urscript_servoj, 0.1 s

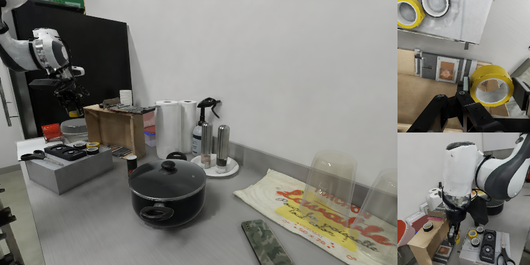R joints 6 31 35 -115 -40 149 38, 494 423 234, 18 11 -98, -51 86 0, 50. Camera 270 -605 441, 68 67 -30, 71 -70 3
servoj([0.1035, 0.5450, 0.6095, -2.0144, -0.6960, 2.6088, 0.6638])
rq_move(102)

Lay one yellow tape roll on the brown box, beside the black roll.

servoj([0.3006, 0.5924, 0.5373, -1.7121, -0.6175, 2.3210, 1.0550])
rq_move(223)
